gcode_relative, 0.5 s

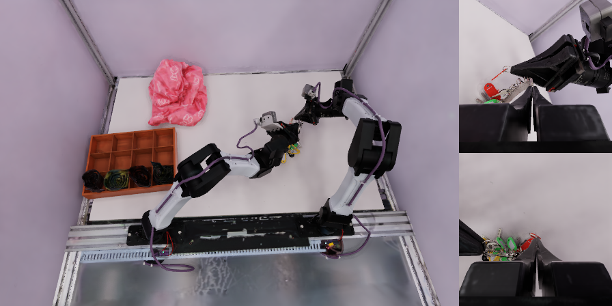R 414 -249 110, 33 82 -47, 93 -35 4, 2. L 351 -221 148, 90 -44 -1, -27 -57 77, 2. Camera -177 47 947, 47 -2 -89, -5 -100 0

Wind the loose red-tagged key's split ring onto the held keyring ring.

T1 G91 G1 X6.9 Y-5.8 Z0.9 A-1.4 B-2.2 C-0.8 S0.0
T2 G91 G1 X-6.1 Y-4.3 Z36.5 A-1.4 B-1.5 C-2.9 S0.0
